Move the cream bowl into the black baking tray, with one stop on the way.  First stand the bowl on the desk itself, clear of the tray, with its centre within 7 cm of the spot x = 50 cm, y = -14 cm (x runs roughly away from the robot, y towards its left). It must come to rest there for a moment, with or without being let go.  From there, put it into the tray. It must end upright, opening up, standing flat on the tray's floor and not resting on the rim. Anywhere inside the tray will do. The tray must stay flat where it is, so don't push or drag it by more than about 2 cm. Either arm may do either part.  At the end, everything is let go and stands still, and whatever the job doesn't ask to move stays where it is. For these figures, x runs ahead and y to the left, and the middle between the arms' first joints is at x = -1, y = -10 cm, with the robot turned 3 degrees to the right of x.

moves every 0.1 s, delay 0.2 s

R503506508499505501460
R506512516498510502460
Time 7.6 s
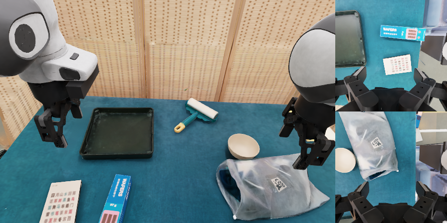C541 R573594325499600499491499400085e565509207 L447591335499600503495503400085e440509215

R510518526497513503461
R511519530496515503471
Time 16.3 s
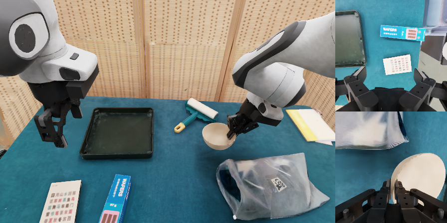C541 R562642380466594495407466488006e570514288 L447591335499600503495503400085e440509215

R474501495
R479500495
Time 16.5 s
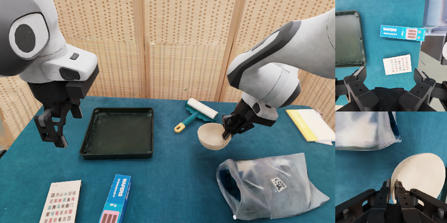C541 R554642379466594495407466489006e568513287 L447591335499600503495503400085e440509215

R475500495500501501494
R463500492
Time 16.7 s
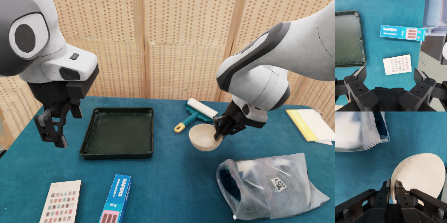C541 R551642378466594496406466490006e567513286 L447591335499600503495503400085e440509215

R474501495501502500494
R480506496
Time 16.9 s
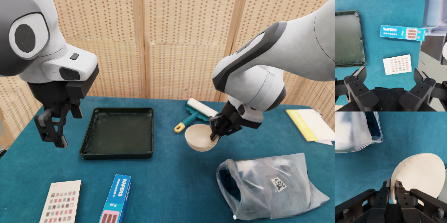C541 R545642377466594496407465490006e565513285 L447591335499600503495503400085e440509215

R478512495
R465516493500501500494
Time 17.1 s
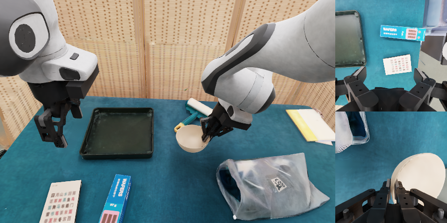C541 R539643376466594497406466491006e563513285 L447591335499600503495503400085e440509215

R476511497
R492515500
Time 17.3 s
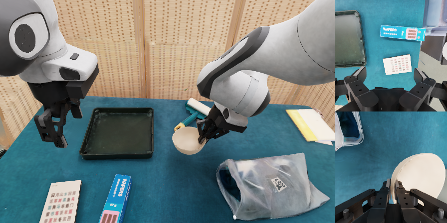C541 R532646375466594496406466492006e562513286 L447591335499600503495503400085e440509215

R500520501
R495526500
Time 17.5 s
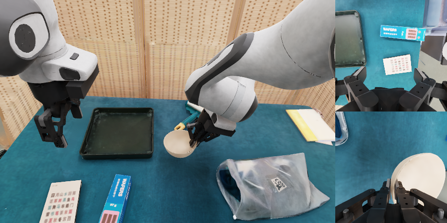C541 R529648374466594497406466492006e560514287 L447591335499600503495503400085e440509215

R491521500
R494512501
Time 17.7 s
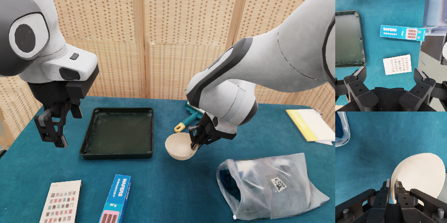C541 R529654374466594496406466492006e560516290 L447591335499600503495503400085e440509215

R498506501
R499507502
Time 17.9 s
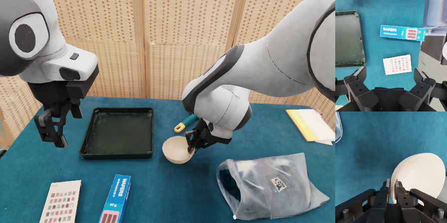C541 R528657374466594497406466492006e560518292 L447591335499600503495503400085e440509215

R499508501
R500509501
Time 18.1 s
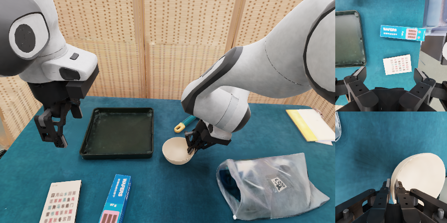C541 R528658374466594497406466492006e559518293 L447591335499600503495503400085e440509215

R499508501
R499507502
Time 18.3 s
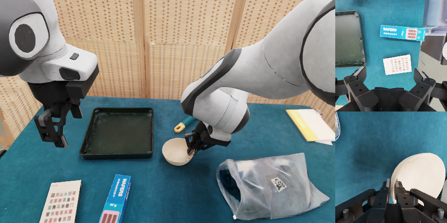C541 R528659374466594497406466492006e559519294 L447591335499600503495503400085e440509215

R499508501
R499506501
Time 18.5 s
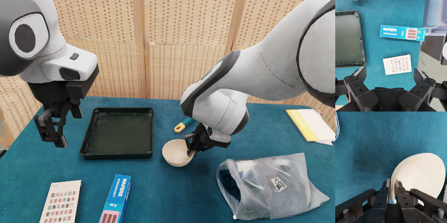C541 R528661374466594497406466492006e559520295 L447591335499600503495503400085e440509215

R499506501
R499505501
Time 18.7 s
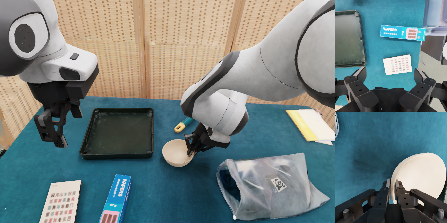C541 R528661374466594497406466492006e559520295 L447591335499600503495503400085e440509215

R499505501
R499505501
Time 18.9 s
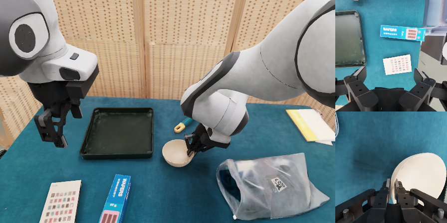C541 R528661374466594497406466492006e559520295 L447591335499600503495503400085e440509215

R499505501
R499505501
R499505501
R499505501
R499505501
R499505501
R499505501
R499505501
R499505501
R499505501
R499505501
R499505501
R499505501
R499505500
R499505500
R499494501
R499484501
R498464501
R498451499500501500494
R483457506500502500494
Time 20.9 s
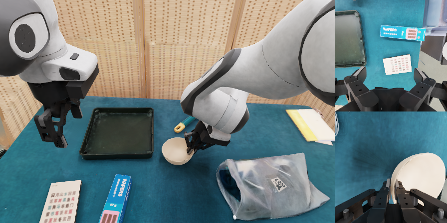C541 R527657375466594497406466492006e560518293 L447591335499600503495503400085e440509215

R468470512500502500494
R461491517
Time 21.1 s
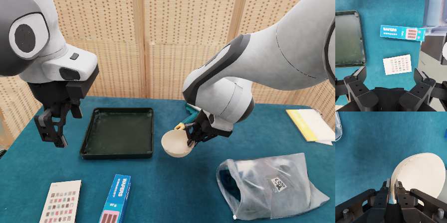C541 R525643376465594498406465494006e559514287 L447591335499600503495503400085e440509215

R466499517499502500494
R472502516
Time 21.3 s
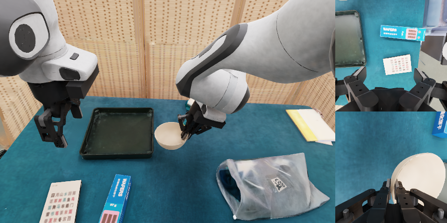C541 R516640379466594498406466494006e557514287 L447591335499600503495503400085e440509215

R470501517
R466500516500501500494
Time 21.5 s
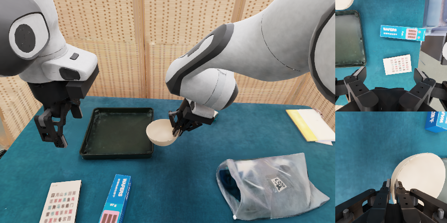C541 R511641383465594498406465496006e555516289 L447591335499600503495503400085e440509215

R467501516
R468501516500502500494
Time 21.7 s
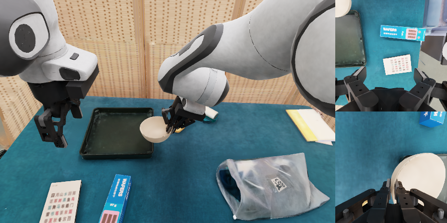C541 R503640386465594498406465496006e553519292 L447591335499600503495503400085e440509215

R468500516
R468501516
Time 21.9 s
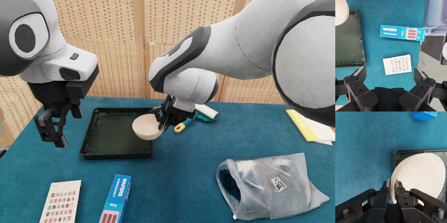C541 R497641389465594499406465498006e550521294 L447591335499600503495503400085e440509215

R468501516500502500494
R469501517
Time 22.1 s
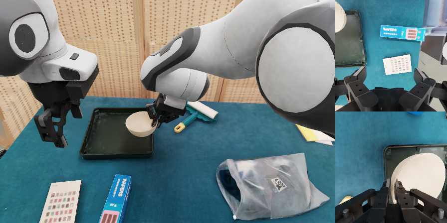C541 R492641392465594499406465498006e548523296 L447591335499600503495503400085e440509215

R468501516
R470509516500501500494
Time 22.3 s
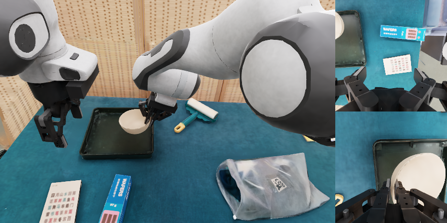C541 R485641395465594500406465499006e546527299 L447591335499600503495503400085e440509215

R472517516
R475520514
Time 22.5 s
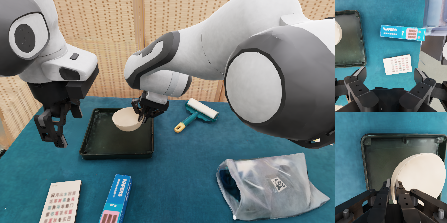C541 R478641398465594500406465500006e543531301 L447591335499600503495503400085e440509215

R484521510
R493521505
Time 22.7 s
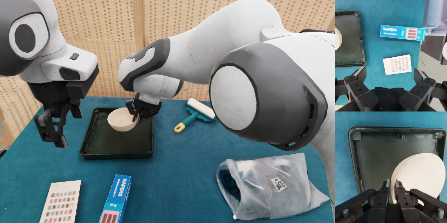C541 R473645401465594500406465500006e540536304 L447591335499600503495503400085e440509215

R500521502
R498517503
